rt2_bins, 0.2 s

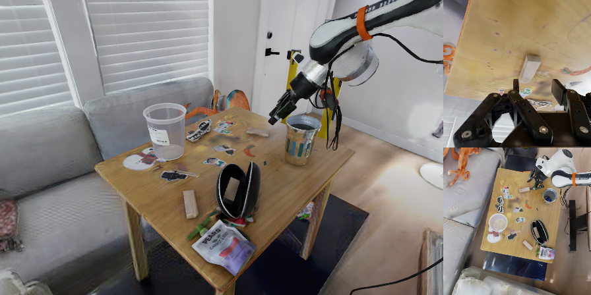R 633 -140 68, 52 24 -82, -38 92 3, 54. Camera 335 586 436, 48 -70 -53, -82 -57 1

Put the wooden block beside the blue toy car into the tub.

0 133 130 112 130 125 127 102
